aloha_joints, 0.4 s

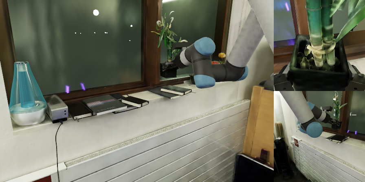R joints -203 -51 114 -216 -81 -4, 719 -117 145, 87 -21 -44, -23 -97 0, 61. Camera -20 620 312, 79 -56 -27, -58 -82 0
[-3.540, -0.896, 1.990, -3.776, -1.422, -0.074, 0.72]

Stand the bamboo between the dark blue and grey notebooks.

[-3.331, -0.689, 1.887, -3.878, -1.400, -0.085, 0.24]
